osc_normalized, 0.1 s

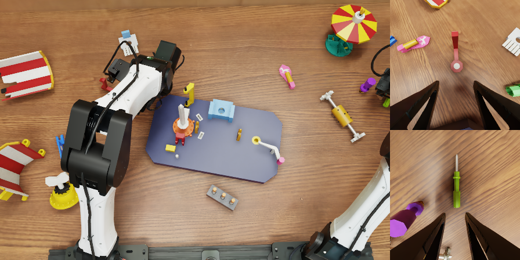R 404 -511 47, 1 -21 -98, -58 -80 16, 35. L 433 210 50, 25 54 -81, 88 -47 -5, 61. Camera 30 36 886, 33 -1 -94, -2 -100 0

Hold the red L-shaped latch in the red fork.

[0.000, 0.000, 0.000, 0.000, 0.000, 0.000, 0.21, 0.001, 0.009, -0.017, 0.001, 0.008, 0.002, -0.36]
